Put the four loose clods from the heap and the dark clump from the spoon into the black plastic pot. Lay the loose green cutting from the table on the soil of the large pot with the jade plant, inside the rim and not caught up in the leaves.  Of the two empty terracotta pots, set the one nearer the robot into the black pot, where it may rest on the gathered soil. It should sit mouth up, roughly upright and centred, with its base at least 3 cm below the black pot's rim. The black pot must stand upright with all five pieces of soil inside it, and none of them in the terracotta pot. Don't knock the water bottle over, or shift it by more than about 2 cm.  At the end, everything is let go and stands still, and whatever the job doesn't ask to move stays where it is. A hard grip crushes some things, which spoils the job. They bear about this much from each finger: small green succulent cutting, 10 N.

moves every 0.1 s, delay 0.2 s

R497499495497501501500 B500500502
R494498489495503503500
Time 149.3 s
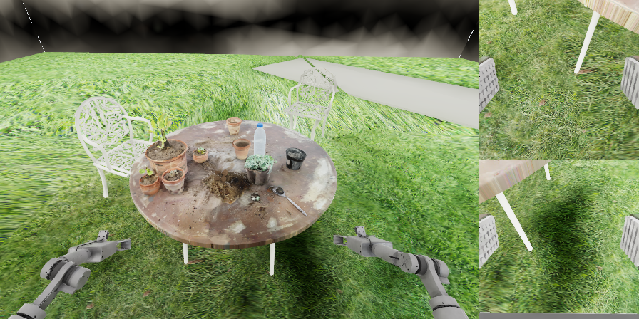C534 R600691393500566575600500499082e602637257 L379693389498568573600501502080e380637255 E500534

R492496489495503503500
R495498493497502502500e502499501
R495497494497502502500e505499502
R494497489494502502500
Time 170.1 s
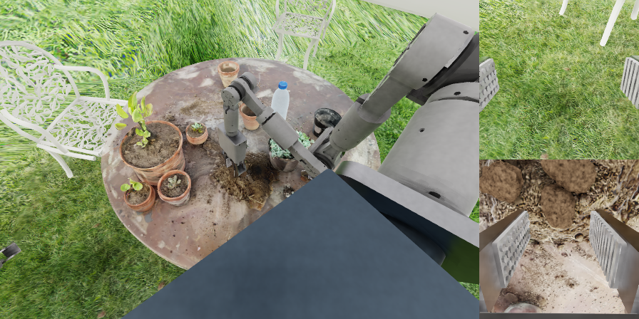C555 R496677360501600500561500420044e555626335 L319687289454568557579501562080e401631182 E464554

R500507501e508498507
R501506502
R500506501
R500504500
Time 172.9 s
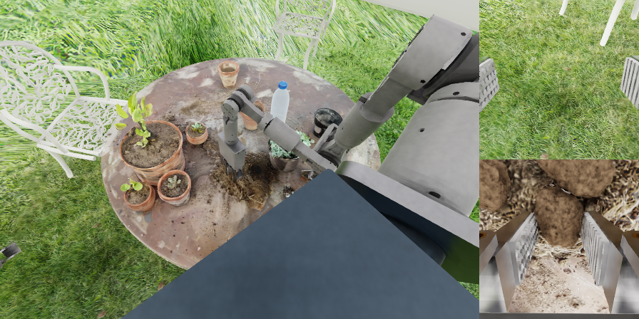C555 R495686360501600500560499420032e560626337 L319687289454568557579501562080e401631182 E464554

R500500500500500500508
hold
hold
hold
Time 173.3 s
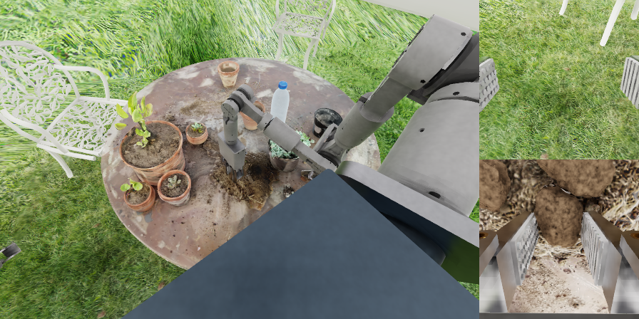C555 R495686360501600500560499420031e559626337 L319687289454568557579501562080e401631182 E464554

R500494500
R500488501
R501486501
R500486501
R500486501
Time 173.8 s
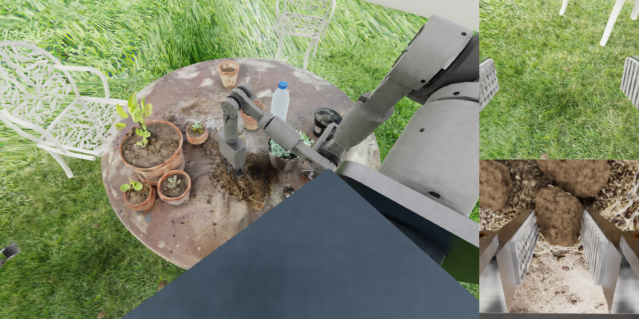C555 R496683360501600500560499420031e559625338 L319687289454568557579501562080e401631182 E464554

R503487503
R506488505
R508489506
R507489506
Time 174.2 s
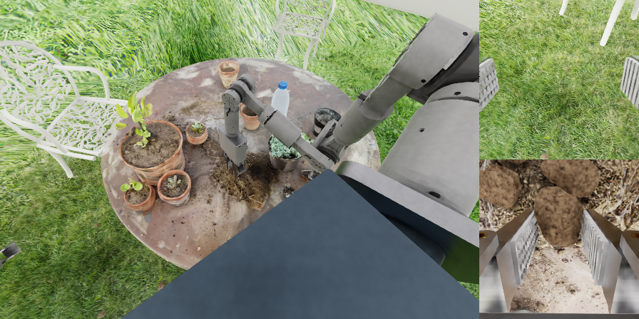C555 R497678361501600500560499420031e558625340 L319687289454568557579501562080e401631182 E464554

R508489506
R507489506e508495512
R507489506e508495513
R509490506
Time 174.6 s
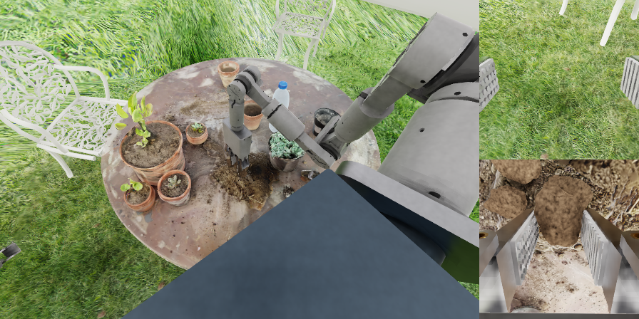C555 R500673363501600500560499420031e560624343 L319687289454568557579501562080e401631182 E464554

R509490506
R509490507
R508490506
R508490506
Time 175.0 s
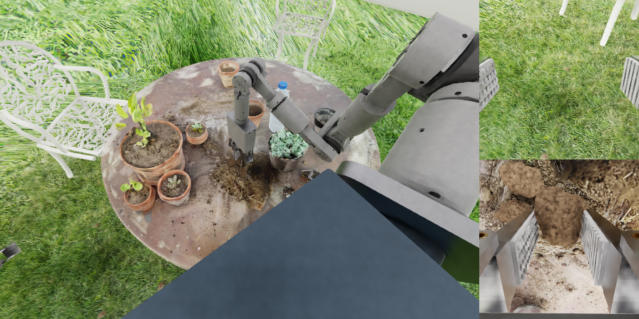C555 R504668366501600500560499420031e562622347 L319687289454568557579501562080e401631182 E464554

R509490506
R509491507e510494512
R505494504e509494511
R506494505
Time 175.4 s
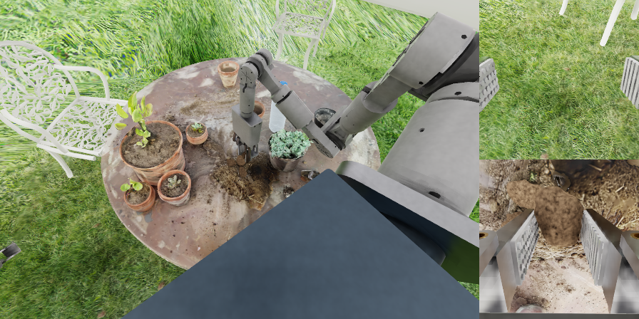C555 R507665368501600500560499420031e564621349 L319687289454568557579501562080e401631182 E464554

R508492506
R510491507
R510491506
R509491506
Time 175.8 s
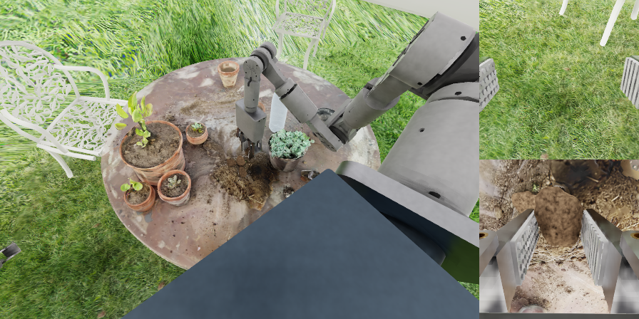C555 R509662370501600500560499420031e567619353 L319687289454568557579501562080e401631182 E464554

R509491507
R509491507e511493511
R506495504e510494509
R508496505
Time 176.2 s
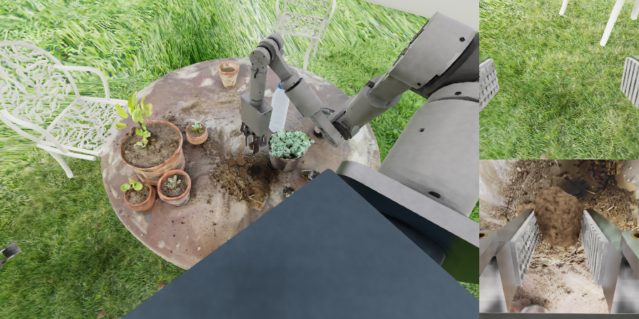C555 R513658373501600500560499420031e569617356 L319687289454568557579501562080e401631182 E464554

R509494506
R510493508
R511493508
R511493507
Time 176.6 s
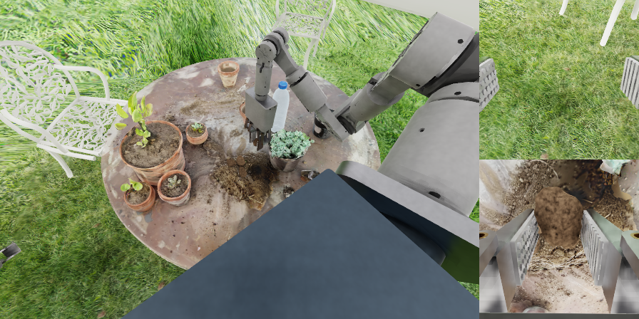C555 R516656375501600500560500420031e572615359 L319687289454568557579501562080e401631182 E464554

R511493507
R511494507e514492509
R507496505e512493508
R508497506
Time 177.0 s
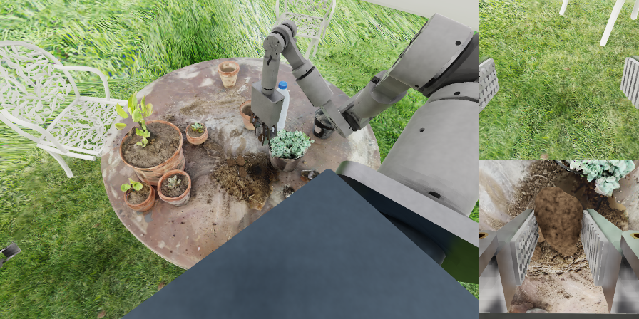C555 R520653378501600500560499420032e575613361 L319687289454568557579501562080e401631182 E464554

R510497507
R512496508
R512496507
R512496508
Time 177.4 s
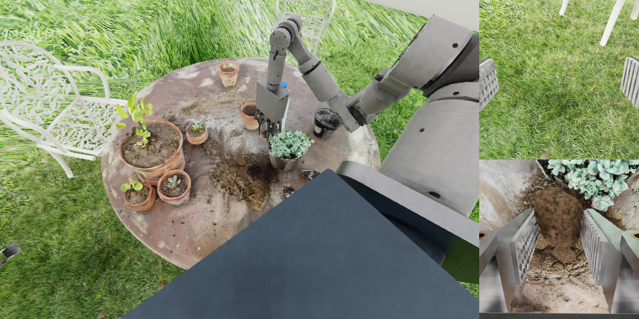C555 R524651381501600500560500420032e579611364 L319687289454568557579501562080e401631182 E464554

R512496508
R512496508
R507498505e511494504
R507499505e512494504
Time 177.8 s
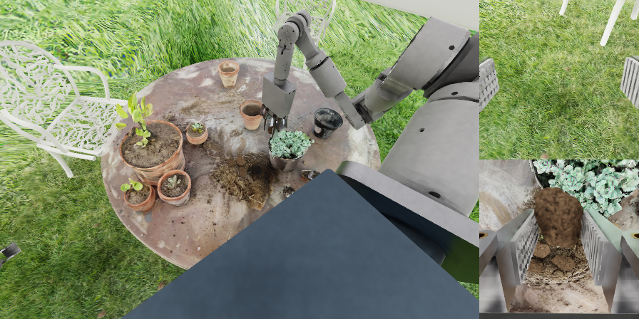C555 R529650384501600500560500420032e583609365 L319687289454568557579501562080e401631182 E464554

R511499506
R513498508
R513498508
R512499508
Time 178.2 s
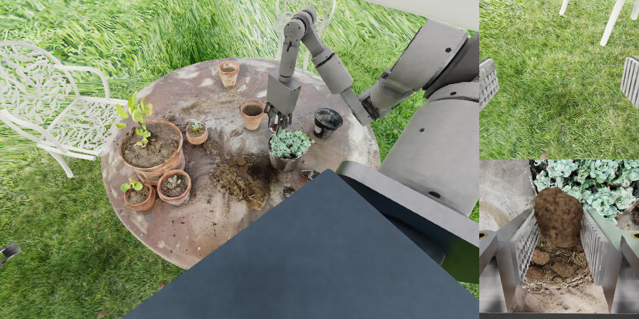C555 R533649387501600500560499420032e588607367 L319687289454568557579501562080e401631182 E464554

R512499508
R513499507
R508499504
R508500505
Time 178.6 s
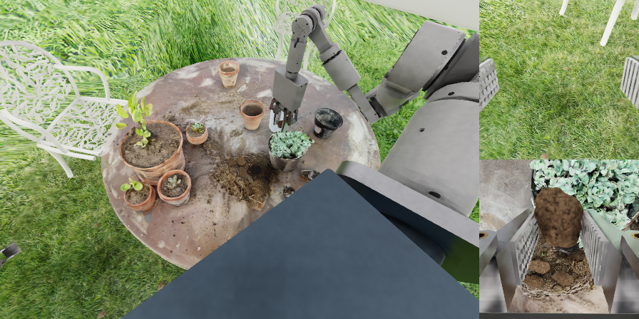C555 R537649390501600500560500420032e592606367 L319687289454568557579501562080e401631182 E464554

R510500507
R512500508
R513500508e515493500
R513501507e516493500
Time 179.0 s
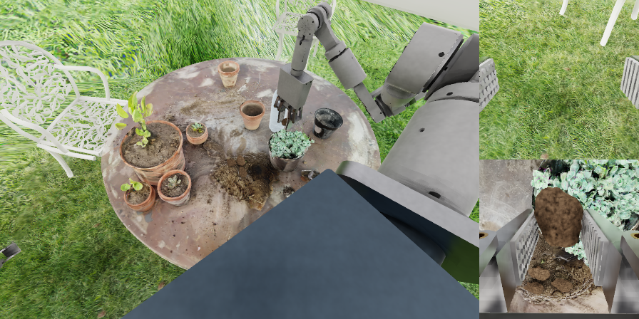C555 R542649393501600500560499420032e596604367 L319687289454568557579501562080e401631182 E464554

R513501507
R512500508
R508500505
R508500505
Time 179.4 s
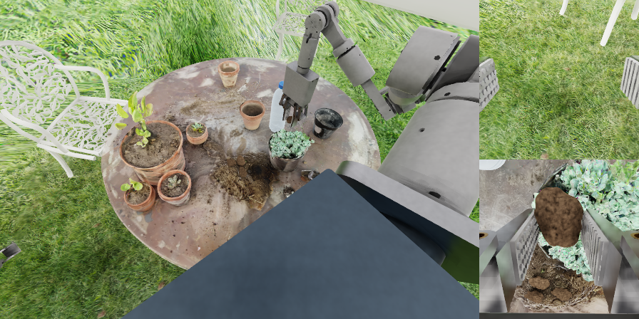C555 R547649396501600500560499420032e601602367 L319687289454568557579501562080e401631182 E464554

R510501506
R512501507
R512501508
R512501508
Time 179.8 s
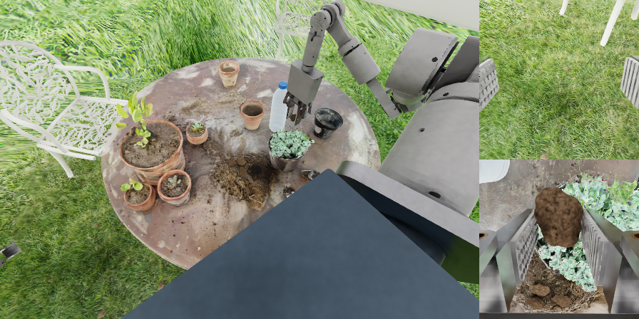C555 R550649399501600500560499420032e604601367 L319687289454568557579501562080e401631182 E464554

R513501507
R513501507
R508501504
R507501505
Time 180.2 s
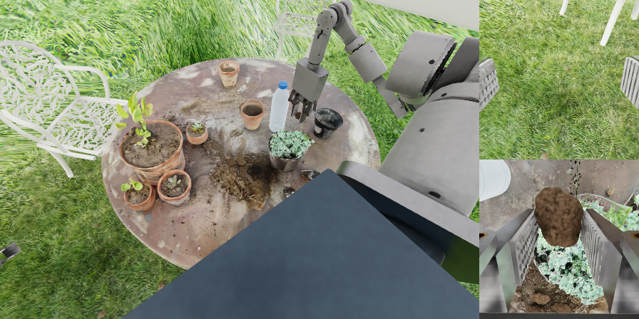C555 R555650402501600500560499420032e607599366 L319687289454568557579501562080e401631182 E464554

R510502507
R512502507
R512502507
R512502508
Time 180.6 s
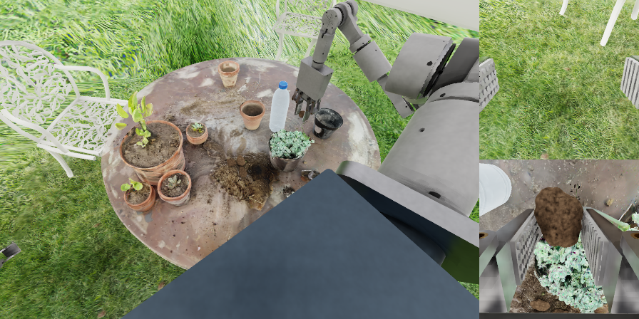C555 R558650405501600500560499420032e610598366 L319687289454568557579501562080e401631182 E464554

R512502507
R512502507
R507501504
R507501504
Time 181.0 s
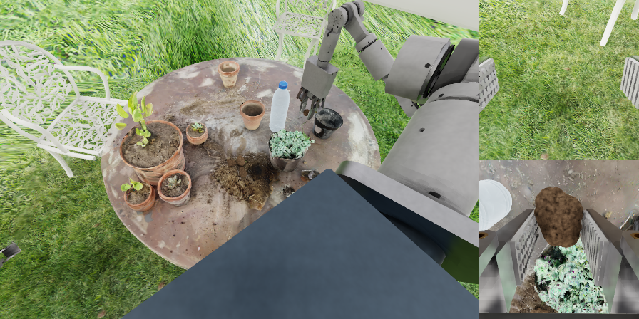C555 R563651408501600500560499420032e613597365 L319687289454568557579501562080e401631181 E464554

R510502507
R512502508
R512502507
R512502507
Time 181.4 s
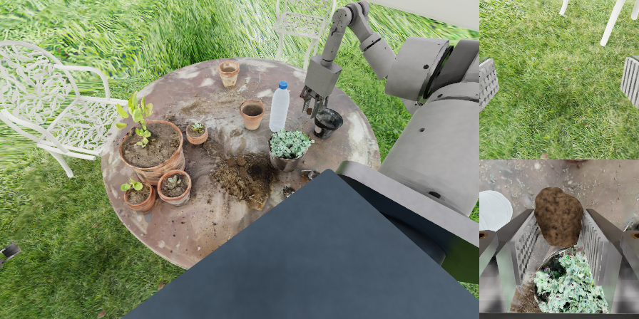C555 R567652411501600500560499420032e615596364 L319687289454568557579501562080e401631181 E464554

R512503507
R512503507
R507501504
R507501505
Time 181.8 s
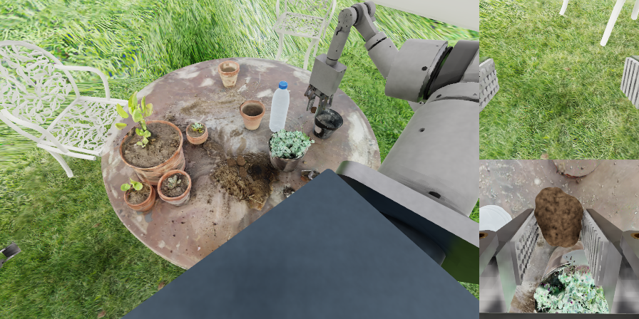C555 R572653414501600500560499420032e617595364 L319687289454568557579501562080e401631181 E464554

R510503507
R512503507
R512503507
R511503508
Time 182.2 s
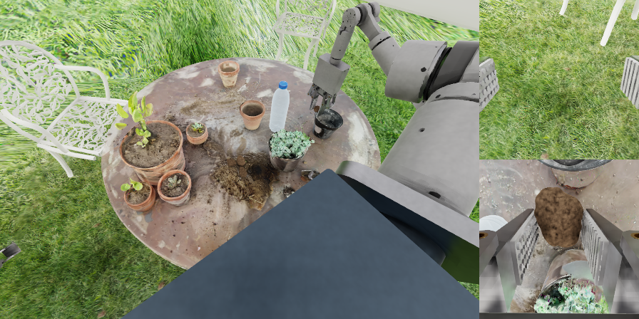C555 R575654417501600500560499420032e618593364 L319687289454568557579501562080e401631181 E464554

R511503507
R511502507
R507501504
R507502505
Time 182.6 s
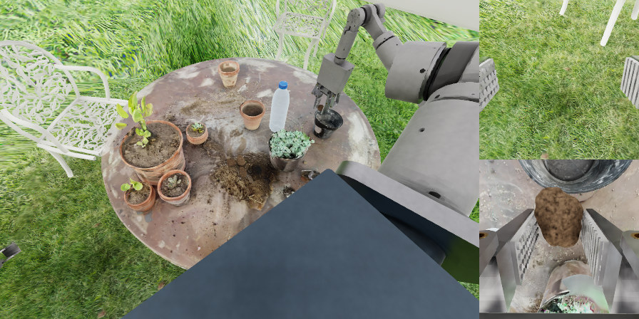C555 R580656420501600500560499420032e620592364 L319687289454568557579501562080e401631181 E464554

R510503507
R512503507
R511503507
R511503507
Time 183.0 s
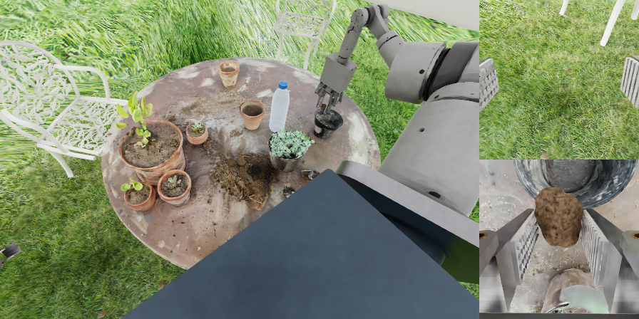C555 R584657423501600500560499420032e621591364 L319687289454568557579501562080e401631181 E464554

R510502507
R509502506
R508501505
R507502504500500501500
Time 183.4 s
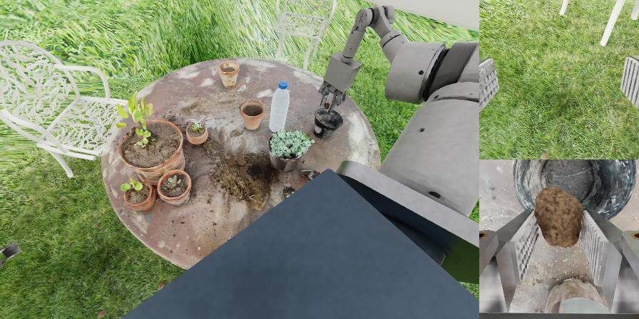C555 R588658426501600500560499420032e622590364 L319687289454568557579501562080e401631181 E464554

R506503504
R506503504
R505502504
R505502503
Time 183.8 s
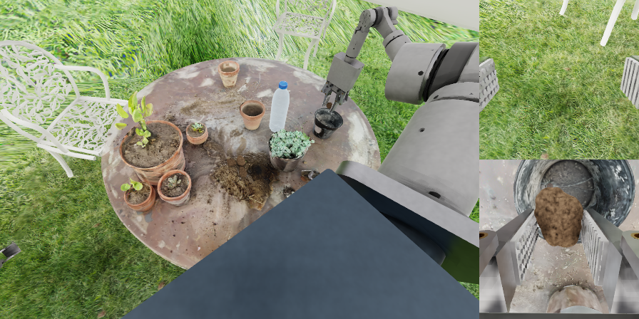C555 R591659428500600500560500420032e622590364 L319687289454568557579501562080e401631181 E464554

R504502503
R504501503
R503501502
R503501502
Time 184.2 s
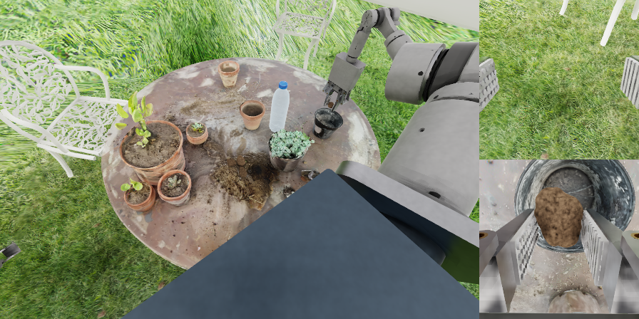C555 R593660429500600500560500420032e622589364 L319687289454568557579501562080e401631181 E464554

R503501502
R503501502
R503501502
R503501502
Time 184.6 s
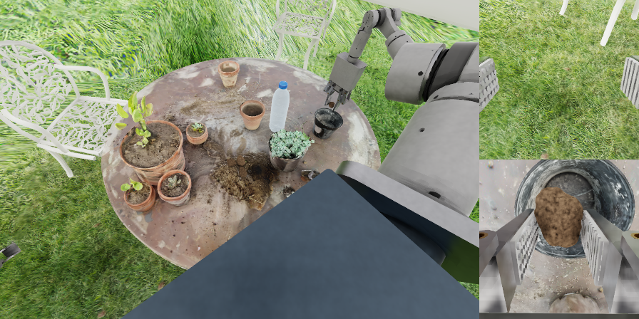C555 R594661430500600500560500420032e622589364 L319687289454568557579501562080e401631181 E464554

R503501502
R502501502
R502501502
R503501502
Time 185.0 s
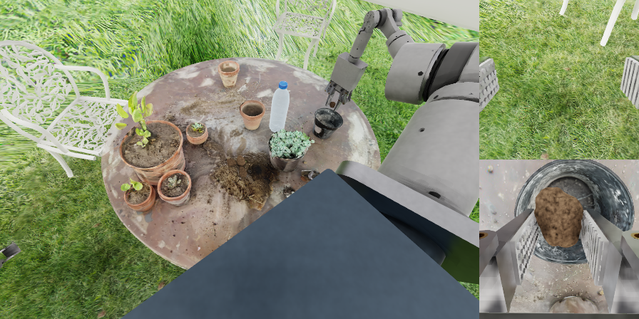C555 R596661431500600500560500420032e622589364 L319687289454568557579501562080e401631181 E464554

R503501502
hold
hold
hold
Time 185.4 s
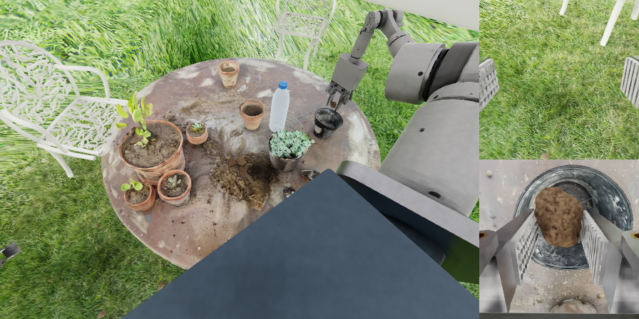C555 R597662432500600500560500420032e623589364 L319687289454568557579501562080e401631181 E464554

hold
R497503496
R494505491
R493506489
R494506490
R495509493
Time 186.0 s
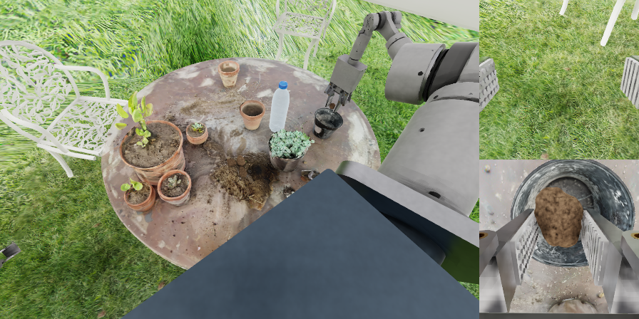C555 R595663430500600500560500420032e623590363 L319687289454568557579501562080e401631181 E464554

R497512495
R497513495
R497514495
R497514495
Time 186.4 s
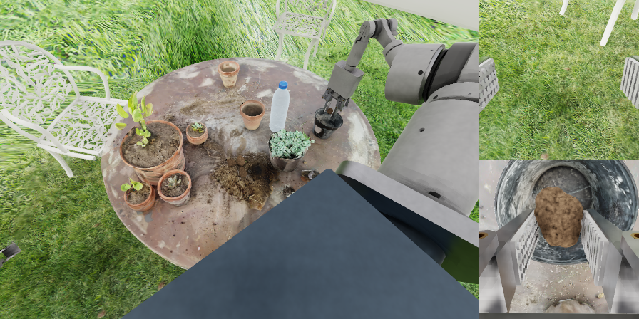C555 R594667427500600500560500420032e623593361 L319687289454568557579501562080e401631181 E464554

R497511496
R498510498
R499510500
R500510500
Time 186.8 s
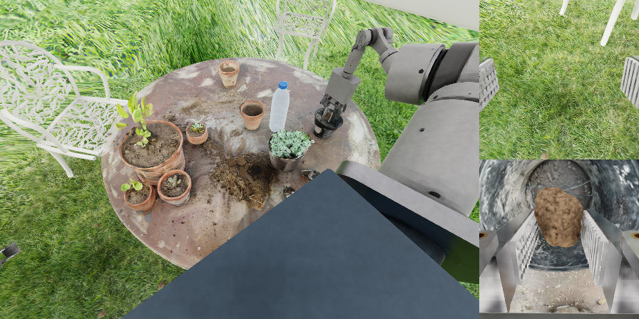C555 R593672425500600500560500420032e622595359 L319687288454568557579501562080e401631181 E464554

R500509500
R500509500
R500508499
R500507499
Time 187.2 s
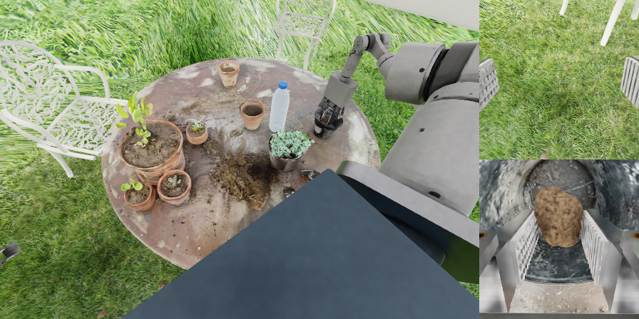C555 R593676425500600500560500420032e621596358 L319687288454568557579501562080e401631181 E464554

R499506500
R499505500
R500505500
R500504500
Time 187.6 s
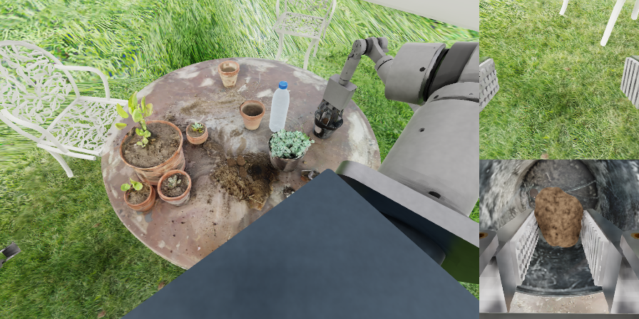C555 R593679425500600500560500420032e620597358 L319687288454568557579501562080e401631181 E464554

R500503500
R500503500
R500504500
R500504500
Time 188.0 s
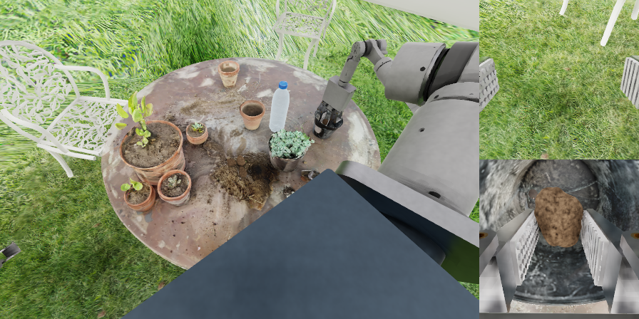C555 R593681425500600500560500420032e620598358 L319687288454568557579501562080e401631181 E464554

R499504500
R499504500
R500504500
R500504500
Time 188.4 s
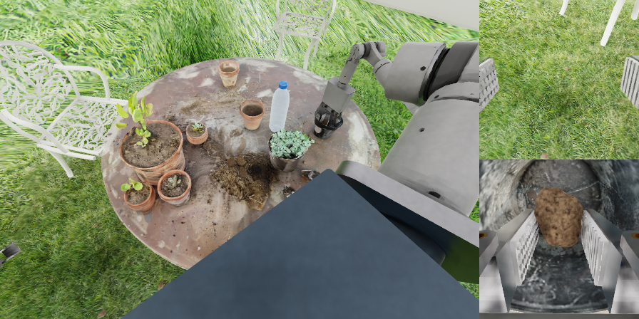C555 R593683425500600500560500420032e619599358 L319687288454568557579501562080e401631181 E464554

R500504500
R500503500
R500502500500500500514
R500501500500500500513
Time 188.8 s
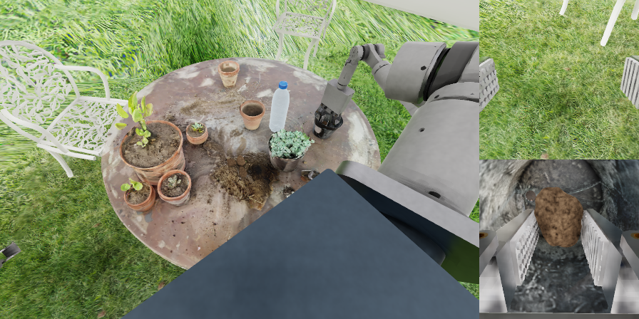C555 R593684425500600500560500420032e619599357 L319687288454568557579501562080e401631181 E464554

R500500500500500500510
hold
hold
hold
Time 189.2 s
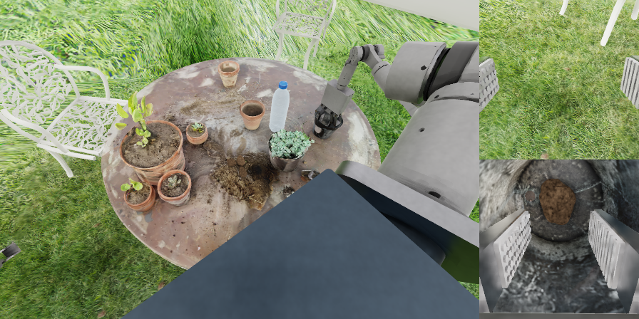C555 R593685425500600500560500420043e619599357 L319687288454568557579501562080e401631181 E464554

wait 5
R500494500
R500488500
R500486500
R500486500
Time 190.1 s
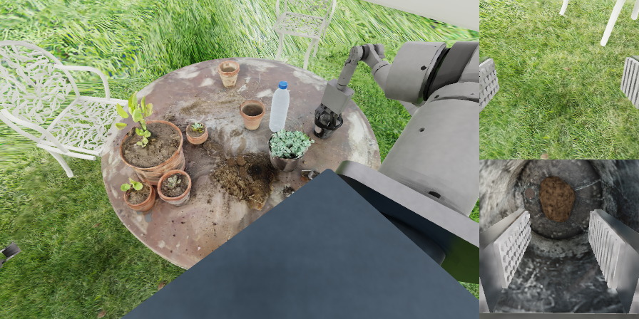C555 R593683425500600500560500420043e619599357 L319687288454568557579501562080e401631181 E464554

R500486500
R499486499
R498486498500499500500
R497486498
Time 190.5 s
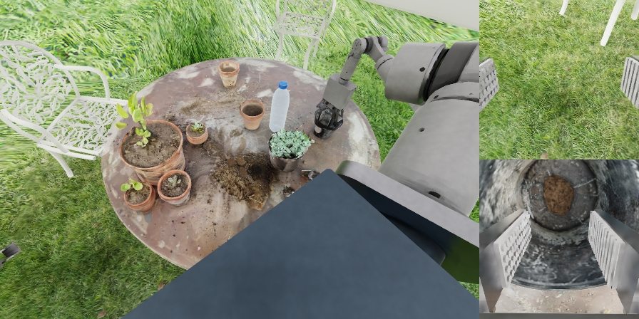C555 R592677425500600500560500420043e621597358 L319687288454568557579501562080e401631181 E464554

R496487498500498500500
R496487498
R497487498
R497488498501499500500
